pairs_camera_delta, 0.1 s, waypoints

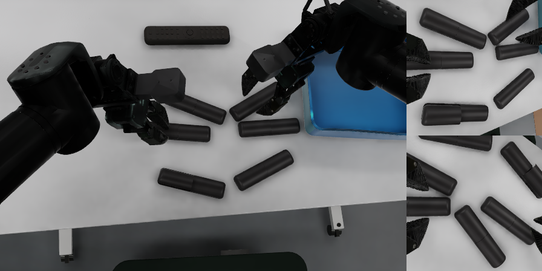R 107 -72 925, -39 45 80, -55 -81 19, 42. L -80 -8 872, 37 33 87, -6 94 -33, 16. Camera 872, 14 -32 -94

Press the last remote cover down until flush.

R: position x=+48 y=-13 z=-23 rotation rx=-0.1 ry=+0.0 rz=+0.2 grip=+28 | L: position x=+24 y=+82 z=-28 rotation rx=-1.2 ry=+2.4 rz=+7.7 grip=+1
